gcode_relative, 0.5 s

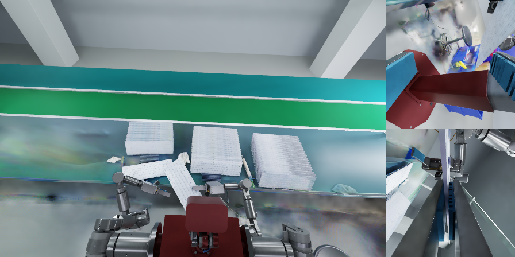R 318 20 199, -10 99 5, -54 -10 84, 3. L 298 192 146, -12 -88 -46, -46 -36 81, 74. Camera -73 44 1178, 66 0 -75, 3 -100 3

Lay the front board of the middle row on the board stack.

T1 G91 G1 X0.0 Y0.0 Z0.0 A0.0 B0.0 C0.0 S0.0
T2 G91 G1 X-8.3 Y-20.3 Z30.0 A-18.8 B-6.6 C5.7 S74.0
